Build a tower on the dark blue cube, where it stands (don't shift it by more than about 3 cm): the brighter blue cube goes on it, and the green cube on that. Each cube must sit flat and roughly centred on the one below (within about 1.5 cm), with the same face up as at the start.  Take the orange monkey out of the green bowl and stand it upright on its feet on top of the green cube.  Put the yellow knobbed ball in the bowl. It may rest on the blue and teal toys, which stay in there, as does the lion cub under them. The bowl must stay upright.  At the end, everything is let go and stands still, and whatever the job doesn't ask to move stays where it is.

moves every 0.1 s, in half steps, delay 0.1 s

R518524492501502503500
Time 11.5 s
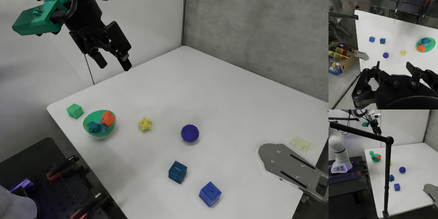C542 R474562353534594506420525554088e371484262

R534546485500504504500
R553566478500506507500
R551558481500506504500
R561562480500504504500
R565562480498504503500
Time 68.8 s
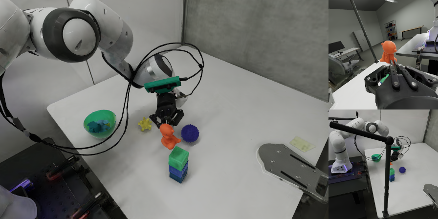C542 R506624349504508400403525499009e441541356

R532520489489476523491
R532520489489476523491
R526520492489480519491
R521518496491482516491
R519520499491484511491
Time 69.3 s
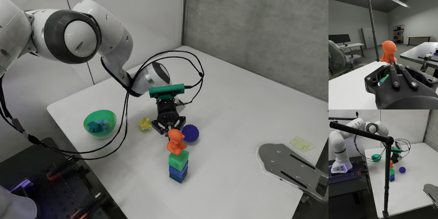C542 R509627347513505401401508487009e441542356

R518520501492484509491
R518520501492484509491
R518520501493486508491
R515514502494488503491
R514508504496490500491
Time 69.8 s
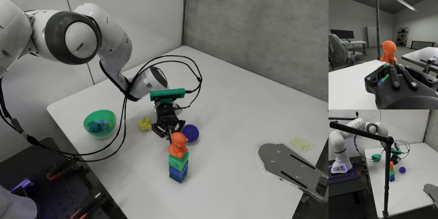C542 R510630346518503402402500482009e441542357

R513504505497492498491
R512502507498494496491
R512502507498494496491
R512502507498494496491
R510502506498494496491
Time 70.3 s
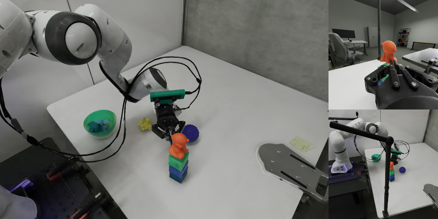C542 R511630346520503402402499480009e441542357

R507504504
R503504502
R501504503
hold
hold
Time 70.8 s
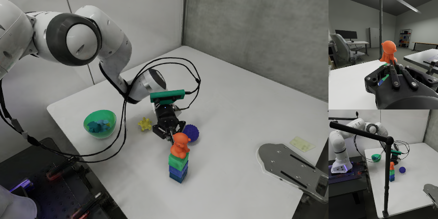C542 R512631346522501403403499478009e441543357

hold
hold
hold
hold
hold
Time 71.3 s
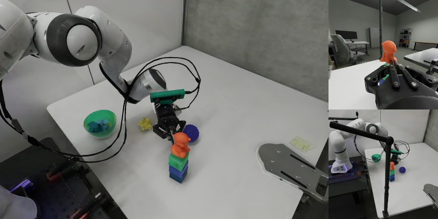C542 R512631347522502403403500478009e441544357

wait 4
R498506499501502498491
R499514497
R499520497504502498491
R499524497
R501526498506500497491
R501528498506500497492
R500526500506500497491
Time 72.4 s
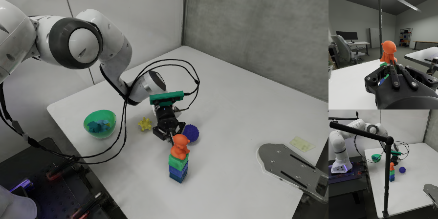C542 R512634347523502403403503477009e441545357

R500520500505502499492
R500514500
R500512500
R500510500
R498508499
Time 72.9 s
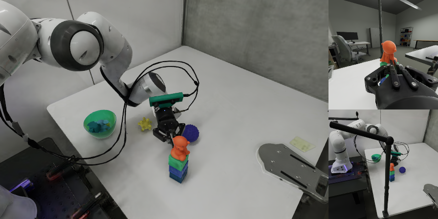C542 R512636347524502403403504477009e441547357

R499508497
R498506496
R499504497
R499502497
hold
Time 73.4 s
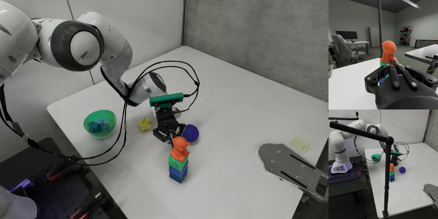C542 R512636347522504403403504478009e441547357

hold
hold
hold
R500500500500500500540
R500500500500500500540
R500500500500500500540
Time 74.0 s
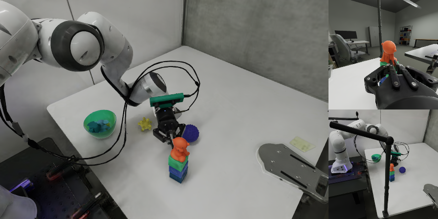C542 R512637347522504403403504478021e441547357

R500500500500500500540
R500500500500498500540
R500498500500498500540
R501498498500498500538
R501496498500500500528
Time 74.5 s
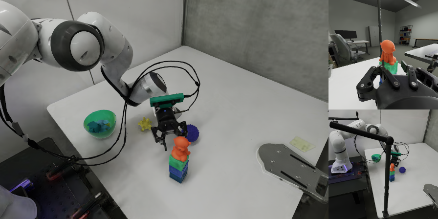C542 R512637347522505403403504478070e441547357

R499496497500500500518
R499496497500500500508
hold
hold
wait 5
R494484526
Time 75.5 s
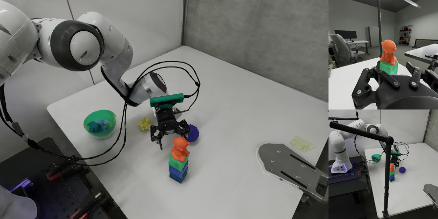C542 R512637346522504403403504478088e441546357

R489472554
R482462578
R481464572
R474472573509500508500
R472482567524500514500
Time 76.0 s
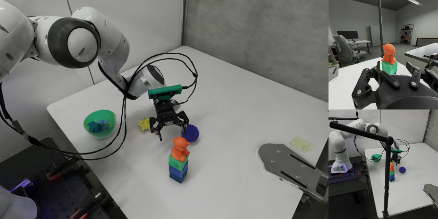C542 R511632356525507403403506476088e439544358

R466490566537502517500
R464494569546500520500
R459502566550500522500
R455508561551498523500
R452516558552498521500
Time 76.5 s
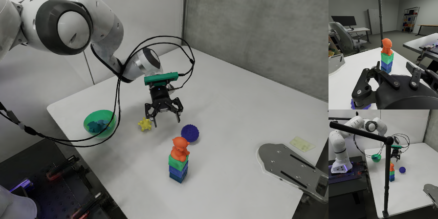C542 R505632370524535409403504476088e437533356

R450522554551498520500
R446526552552498519500
R445530551552498519500
R445532551552498519500
R443532550550498518500
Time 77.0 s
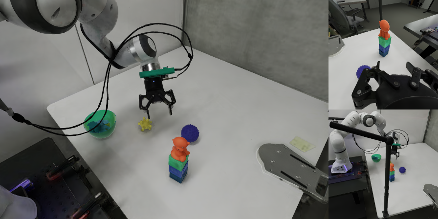C542 R497637383520566427403501474088e437519350

R446534549550496518500
R446536549550496518500
R447538547550496518500
R448538546550496518500
R449542544549496519500
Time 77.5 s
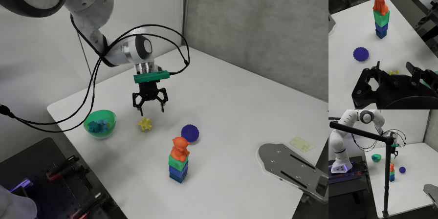C542 R488645395514588454404501472088e438510342

R452542542549496519500
R466530526535496516500
R472530520531494514500
R475528523530492513500
R474530524530492513500
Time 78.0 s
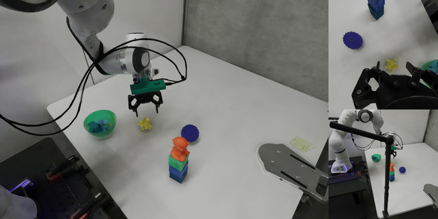C542 R482651401508597478404502473088e441506337

R481522517521492512500
R487520511517492510500
R492520509516492509500
R494522510516492509500
R494524510514492508500
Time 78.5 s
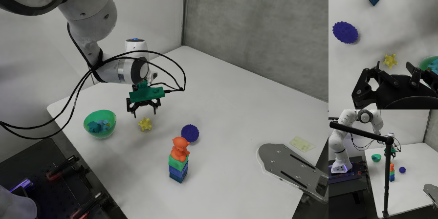C542 R480655403504600491404501472088e444506334

R494526510514492508500
R495528513514492508500
R495530513512492507500
R497528512509492508500
R497524512506492506500
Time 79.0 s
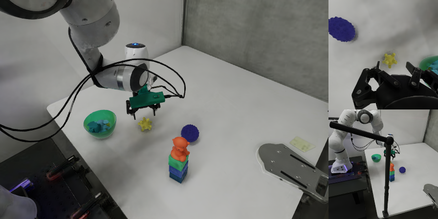C542 R479657403502600498404502472088e446506332

R497520512504492505500
R499516513502492504500
R499516513502492504500
R500516512500492504500
R501516510501494503500
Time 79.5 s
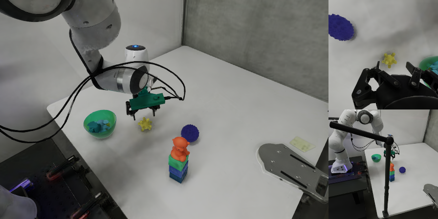C542 R478658403501600500405501470088e447507332

R506512510
R507508509
R505504508
R502500504
hold
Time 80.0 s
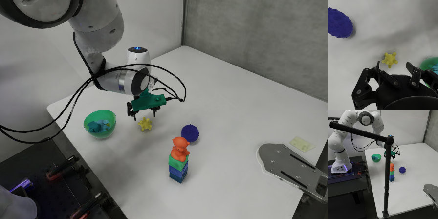C542 R479660405500600500405500468088e448509333

hold
R498496496
R498498496
R498498496
R498498496
R498498496
R498498496
R498498496
R498522496
R498540496
R499556497
R503550499
R508550507
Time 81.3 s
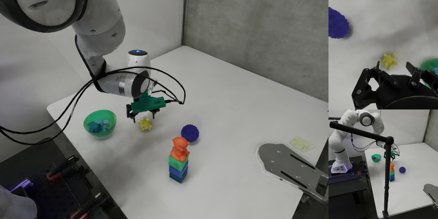C542 R477664403498600499405498468088e449511334

R512544512
R513540513
R513538513
R513534513
R513532513
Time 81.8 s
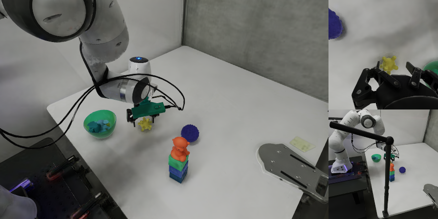C542 R477670403498600499405497469088e450515336

R515532511
R515532511
R515526511
R515520511
R513516510
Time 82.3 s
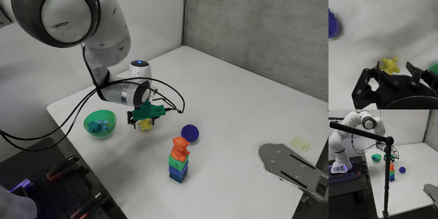C542 R477673403497600499405497469088e451518338

R513512510
R509510508
R506508506
R503504502
hold
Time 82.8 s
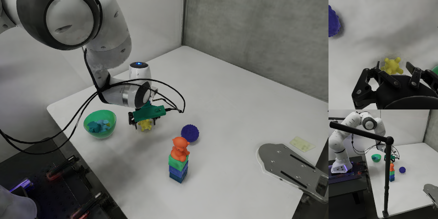C542 R478675405500600500405500468088e451520339

hold
hold
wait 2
R498498499499500502460
R498498499499500502460
R498498499499500502460
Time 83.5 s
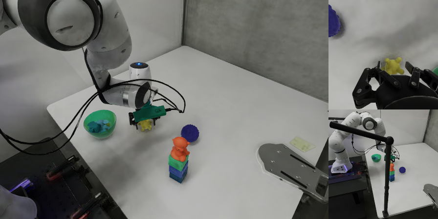C542 R479675405500600500405500468073e451520339

R498498499499500502460
R498498499499500502460
R498498499499500502460
R498498499499500502460
R498498496499500502460
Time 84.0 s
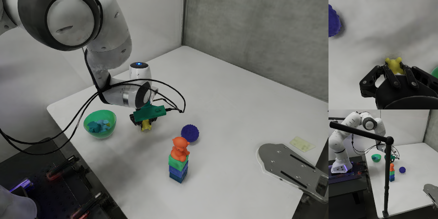C542 R479675405501600500405501468040e451520339

R498498496499500502460
R498500496499500502460
hold
hold
hold
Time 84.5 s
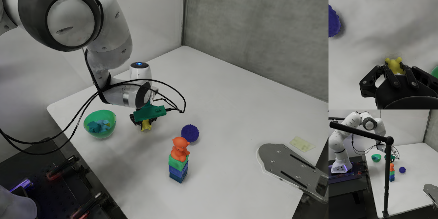C542 R479675405500600500405500469040e452519338

hold
R497454498
R494408499
R472370497500494500490
R447346492501490498490
R411352482501488498490
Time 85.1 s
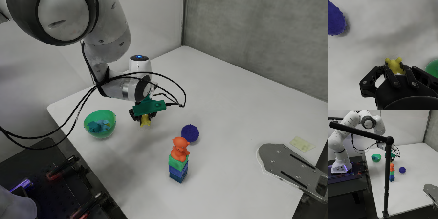C542 R477663407499600500406499467040e449513335

R385366474498488499490
R381398469498490499490
R388422469498494499490
R401438472501496498490
R431456476
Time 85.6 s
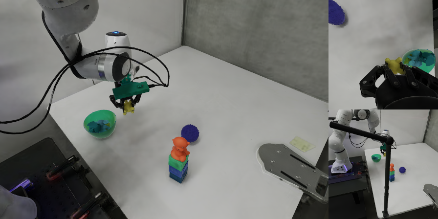C542 R457646406498600499409498459040e438497328

R432464481502500497490
R426468487502500497490
R413468490502500497490
R429472495
R430492496505500496490
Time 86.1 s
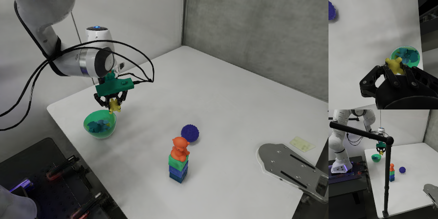C542 R442642403498600497411497455040e432492327

R435510496505498496490
R435524496506498497490
R455538501506500497490
R479546504506502497490
R497550510508502498490
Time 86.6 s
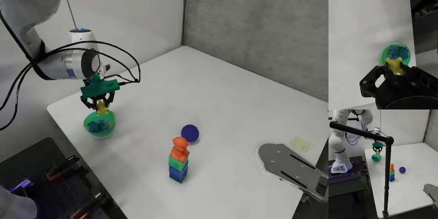C542 R431645401499600496412497453040e428492329

R505548512508502498490
R505542515508504498490
R503534518508504498490
R503528523508502498490
R502526524508502498490
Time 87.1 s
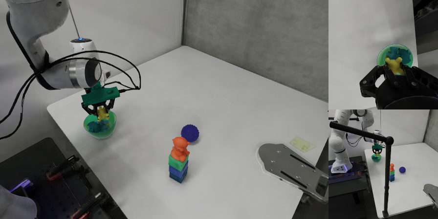C542 R432652400499600497412497453039e430495333

R503526523508502498490
R503526523508502498490
R502520520508502498490
R502514520508504498490
R502510520506504497490
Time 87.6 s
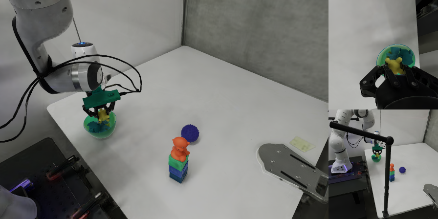C542 R431655400499600497412498453039e430497335

R504506521506502497490
R504506521506502497490
R502506520506502497490
R502506517505502499490
R500504512
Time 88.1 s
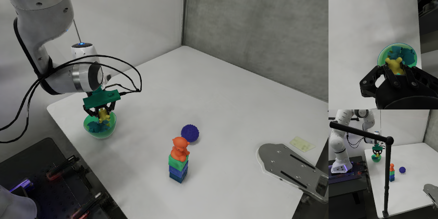C542 R432656402500600499411500454039e430498336

R501502505
hold
hold
hold
hold
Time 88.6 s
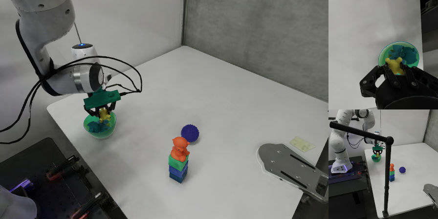C542 R432656403500600500411500454039e430499337

hold
R498498499500500500533
R498498499500500500533
R498498499500500500533
R498498499500500500524
R498498499500500500514
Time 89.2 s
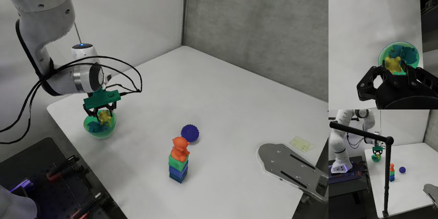C542 R432656403500600500411500454067e430499337

R498498499500500500505
hold
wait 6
R501450498
R501400498
R503356495
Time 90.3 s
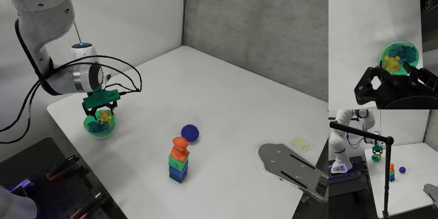C542 R431653405499600501411500454072e429496334

R507328483
R509366473
R506416466494496499500
R500464465493496500500
R497494470494498503500
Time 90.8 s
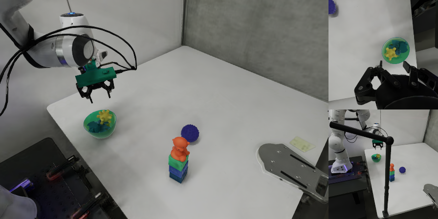C542 R432631406502600502411503455072e422486322

R497504477495498504500
R498502483495498504500
R502498489
R500496496
R500494500
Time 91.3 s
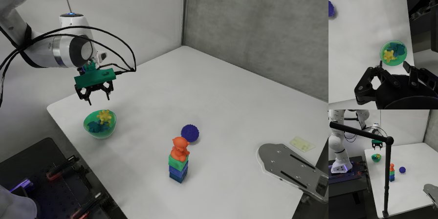C542 R432632403500600500411500454072e421485320

R499494502
R501496503
R501496503
hold
hold
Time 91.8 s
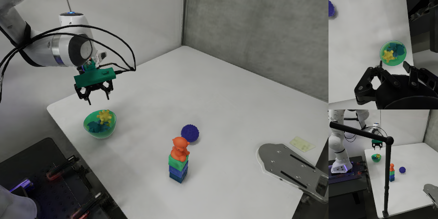C542 R432631403500600500411500454072e421484320

hold
hold
hold
hold
hold
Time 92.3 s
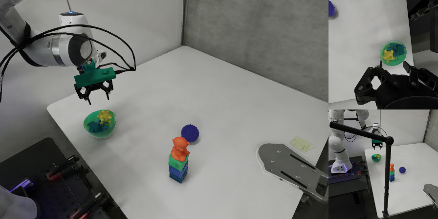C542 R432631403500600500411500454072e421484320

hold
hold
hold
hold
hold
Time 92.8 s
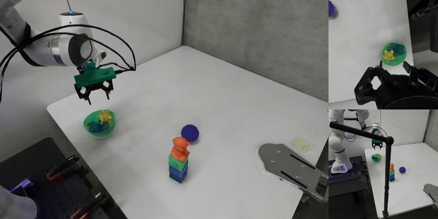C542 R432631403500600500411500454072e421484320

hold
hold
